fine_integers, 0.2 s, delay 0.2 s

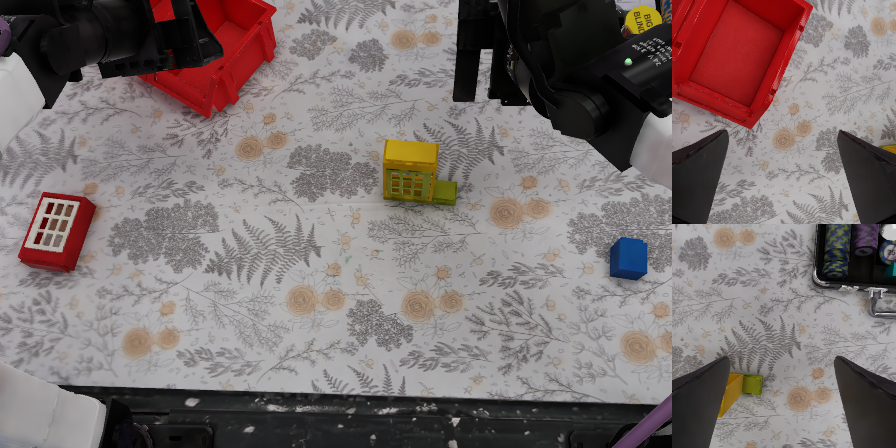R 390 -139 191, 78 -1 -63, -2 -100 -1, 83. L 451 236 170, 70 -30 -65, -14 -95 29, 91. Camera 7 -2 705, 37 8 -92, 2 -100 -8
38952,-13915,19128,-28361,315,-13509,8315,45092,23618,17018,25877,-173,11035,9100

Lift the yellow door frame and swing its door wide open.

36033,-8414,17216,-28984,1281,-11195,8286,45092,23618,17018,25877,-173,11036,9100
